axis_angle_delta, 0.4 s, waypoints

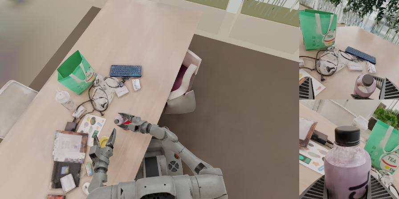R 483 188 147, 48 81 -33, 81 -27 51, 70. L 353 258 272, 93 -1 -37, 11 -95 30, 119. Camera -6 8 1378, 45 -3 -89, -10 -99 -2

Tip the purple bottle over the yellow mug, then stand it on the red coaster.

right position: 0.9 -1.7 -1.9; rotation: 0.45 0.88 -0.14 17.2; gripper: 2.9
left gripper: 11.9
